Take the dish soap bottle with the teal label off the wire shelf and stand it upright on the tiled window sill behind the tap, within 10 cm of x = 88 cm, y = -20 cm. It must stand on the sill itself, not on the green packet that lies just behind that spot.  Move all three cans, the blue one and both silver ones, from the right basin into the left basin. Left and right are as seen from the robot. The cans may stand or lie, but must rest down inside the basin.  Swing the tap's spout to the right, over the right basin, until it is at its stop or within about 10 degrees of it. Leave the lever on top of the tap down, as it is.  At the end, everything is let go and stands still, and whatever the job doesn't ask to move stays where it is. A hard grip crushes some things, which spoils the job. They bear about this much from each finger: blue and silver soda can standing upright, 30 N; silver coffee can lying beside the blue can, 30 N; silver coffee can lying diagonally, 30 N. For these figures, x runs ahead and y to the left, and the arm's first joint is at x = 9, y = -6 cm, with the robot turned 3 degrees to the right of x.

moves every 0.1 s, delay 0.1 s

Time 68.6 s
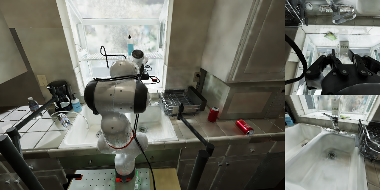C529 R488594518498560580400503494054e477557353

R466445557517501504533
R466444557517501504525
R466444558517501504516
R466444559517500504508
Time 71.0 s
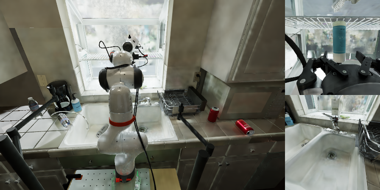C529 R472551574499514599400501499088e473562403

R489496500
R489497500
R490498500
R491499500
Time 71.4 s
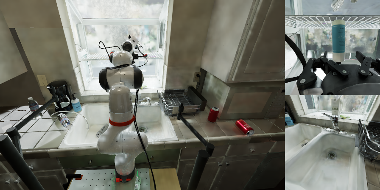C529 R471550574499514599400501498088e473562404

R495500500
hold
hold
hold
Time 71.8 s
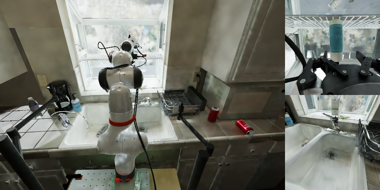C529 R469550574498514599400500498088e473562404

hold
hold
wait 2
R500500512
R501500523
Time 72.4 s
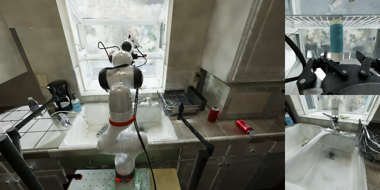C529 R469550575498514599400500498088e473563405

R502501537
R504501545
R505500547
R506499541
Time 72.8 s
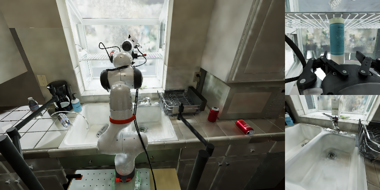C529 R469551584498514599400500498088e472568413

R505497536
R505496530
R504496525
R504496521
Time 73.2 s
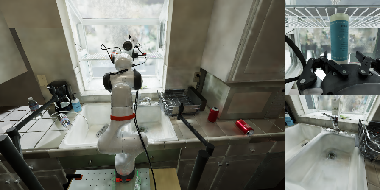C529 R470551593498514599400500498088e472574422

R505497518
R505498516
R506498514
R506499514
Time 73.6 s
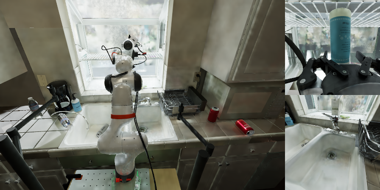C529 R469550597498513599400500497088e472579427

R506499512
R506499509
R506500506
R507500504
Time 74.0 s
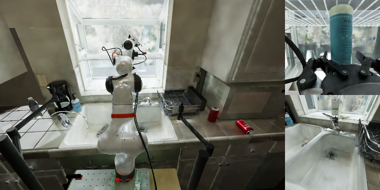C529 R469550599497513599400500497088e472582431

R507500502
R507501502
R506501501
R504501501
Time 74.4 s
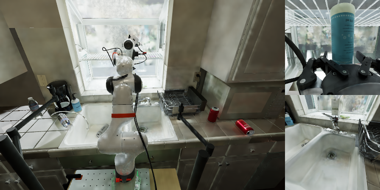C529 R471550600498514599400500498088e472584431

hold
hold
R498500500
R498500499
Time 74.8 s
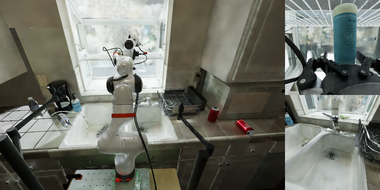C529 R471550600498514599400500498088e473584432

R498500499
hold
hold
hold
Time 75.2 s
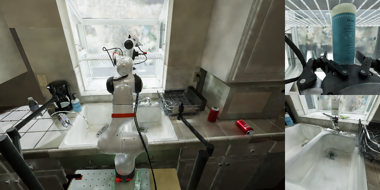C529 R471550600498514599400500498088e473584432

hold
R500500499500501500460
R500500499500501500460
R500500499500501500460
R500500499500501500460
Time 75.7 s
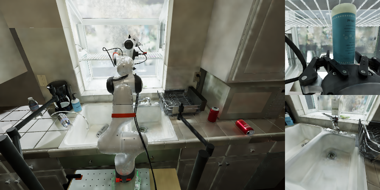C529 R471550600498514599400500498066e473584432

R501500499500501500464
R501500499500501499470
R501500499500500499471
R501500499500500499471
